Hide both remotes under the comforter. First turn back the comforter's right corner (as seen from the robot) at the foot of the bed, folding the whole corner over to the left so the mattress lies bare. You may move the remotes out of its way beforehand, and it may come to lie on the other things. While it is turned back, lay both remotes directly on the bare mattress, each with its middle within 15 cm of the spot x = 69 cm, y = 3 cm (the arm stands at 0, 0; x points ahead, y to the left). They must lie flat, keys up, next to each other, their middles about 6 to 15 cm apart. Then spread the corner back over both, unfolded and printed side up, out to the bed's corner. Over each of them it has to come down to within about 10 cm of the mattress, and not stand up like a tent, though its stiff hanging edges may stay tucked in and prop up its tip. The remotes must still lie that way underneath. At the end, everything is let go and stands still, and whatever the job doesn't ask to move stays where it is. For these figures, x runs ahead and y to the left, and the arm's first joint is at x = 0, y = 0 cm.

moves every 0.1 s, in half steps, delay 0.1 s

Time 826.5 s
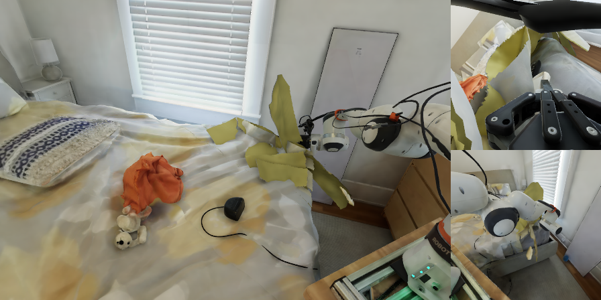C534 R572668525405515527529570565000e638592408

R471508483498492501500
R475510483497492499500
R479516482496494498500
R481520481495494496500
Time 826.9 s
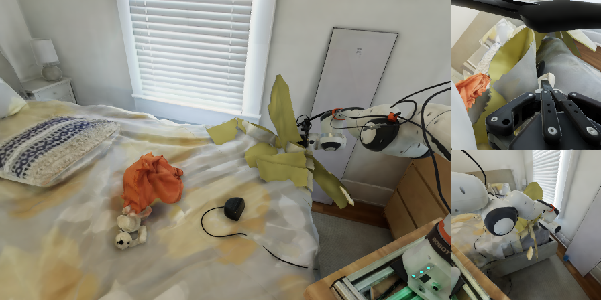C534 R568667524404515525528569567000e636592408

R482526483495494492500
R482530483494494490500
R484530482494494490500
R484528482494496490500
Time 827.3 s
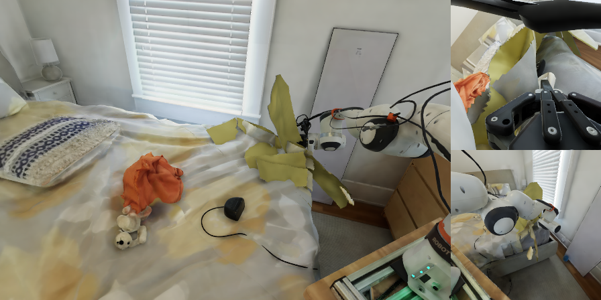C534 R568667524404515525528569567000e636591408

R484528482493496493500
R484528482493496493500e490502499
R484528482493496493500
R484528482493496493500
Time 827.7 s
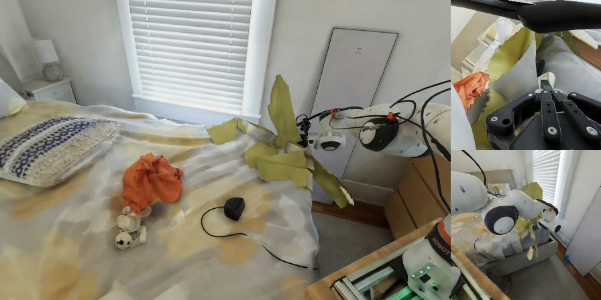C534 R568668524404516524529569567000e636591408

R485526483494496494500
R485526483494496494500
R487524482494496494500
R488524484494496494500
